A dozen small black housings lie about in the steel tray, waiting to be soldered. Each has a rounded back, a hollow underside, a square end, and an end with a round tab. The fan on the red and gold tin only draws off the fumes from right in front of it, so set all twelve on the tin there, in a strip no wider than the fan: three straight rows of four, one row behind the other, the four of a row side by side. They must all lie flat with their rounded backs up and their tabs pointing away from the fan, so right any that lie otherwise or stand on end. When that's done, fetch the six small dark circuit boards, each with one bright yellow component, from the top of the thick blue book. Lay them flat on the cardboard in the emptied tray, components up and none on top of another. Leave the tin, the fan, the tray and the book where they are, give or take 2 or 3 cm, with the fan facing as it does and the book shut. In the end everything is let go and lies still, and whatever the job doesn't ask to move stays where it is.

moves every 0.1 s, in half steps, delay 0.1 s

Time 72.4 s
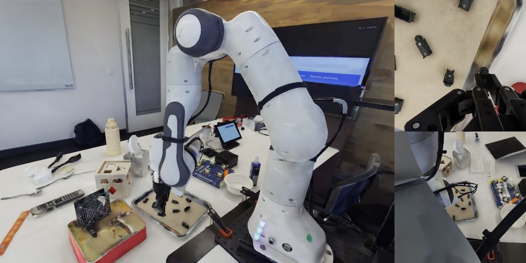C520 R468649403499600500474500403014e506484389

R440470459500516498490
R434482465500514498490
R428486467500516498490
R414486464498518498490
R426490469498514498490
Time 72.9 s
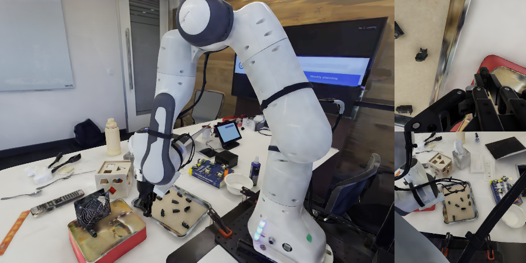C520 R457643395500600500465500406014e506480381

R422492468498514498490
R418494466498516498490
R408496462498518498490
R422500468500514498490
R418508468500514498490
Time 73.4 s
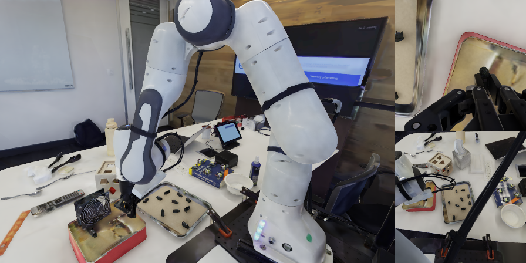C520 R443639389499600500456500410014e504480375

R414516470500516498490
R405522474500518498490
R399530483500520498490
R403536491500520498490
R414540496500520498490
